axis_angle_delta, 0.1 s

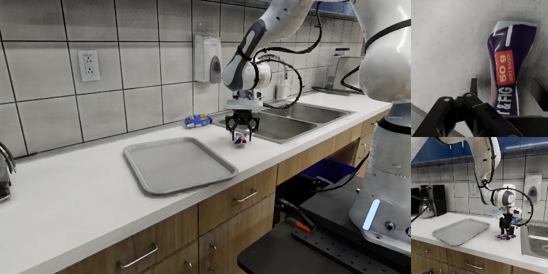R 592 -191 15, -3 1 -100, 76 65 -1, 67. Camera -122 649 397, 71 -63 -32, -67 -75 0

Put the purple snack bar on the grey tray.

position: 0.2 0.0 -0.1; rotation: -0.40 -0.86 -0.30 1.5; gripper: 6.6
